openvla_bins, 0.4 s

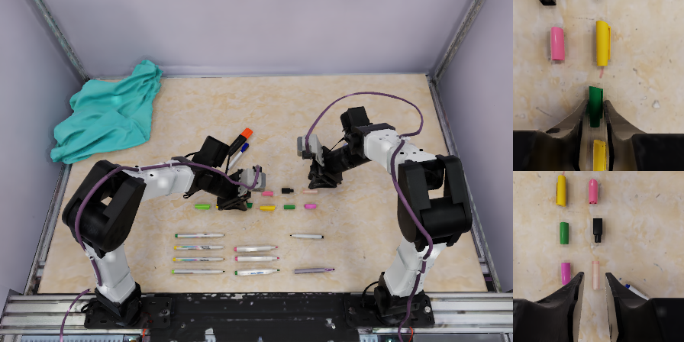R 144 25 1012, -74 34 58, 1 -86 51, 24. L -32 89 1043, 72 36 59, -1 86 -51, 13. Camera 969, -3 -49 -87

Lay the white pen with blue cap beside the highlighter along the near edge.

128 128 128 128 128 128 70 128 128 128 128 128 128 72
